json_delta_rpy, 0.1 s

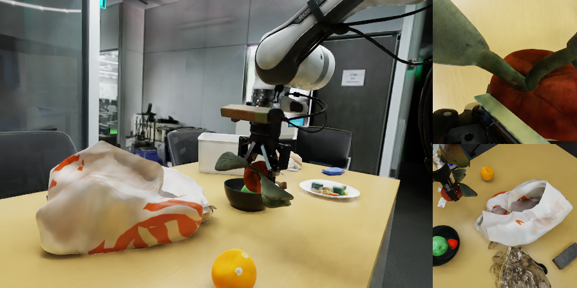R 423 -105 143, 3 2 -100, 99 -15 2, 71. Camera 95 475 317, 62 -77 -14, -77 -64 7

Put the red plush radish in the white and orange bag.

{"arm": {"position": {"x": 12.3, "y": 10.0, "z": 8.4}, "rotation": {"roll": 0.0, "pitch": 0.1, "yaw": 7.6}, "grip": 0.35}}
